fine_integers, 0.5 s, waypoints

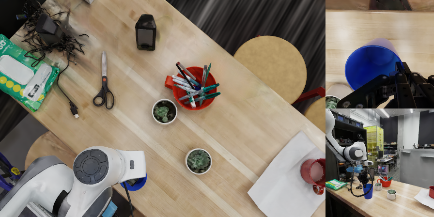R 384 10 130, -1 -10 -100, 2 99 -10, 4. Camera 498 -44 1159, 9 7 -99, 63 -78 0
38351,990,12997,-373,-31325,1547,401

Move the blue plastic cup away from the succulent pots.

43116,-7581,8580,-176,-31413,1728,19
